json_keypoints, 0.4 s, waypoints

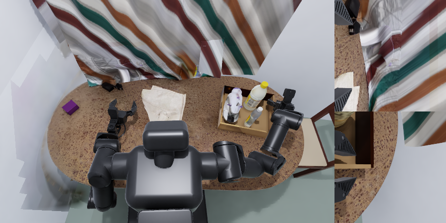R 484 -715 79, 70 -17 -69, -24 -97 0, 41. L 487 242 138, 96 -13 -26, -14 -99 -1, 108. Camera -170 -11 1206, 47 0 -88, -2 -100 -1
{"right": {"points": [399.8, -694.9, 162.4, 491.1, -685.4, 79.3, 476.7, -745.1, 79.3]}, "left": {"points": [372.5, 257.3, 168.6, 478.8, 178.7, 137.0, 496.2, 305.3, 138.8]}}

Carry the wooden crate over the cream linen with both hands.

{"right": {"points": [407.0, -696.5, 138.4, 498.0, -687.4, 55.0, 483.8, -746.1, 54.9]}}
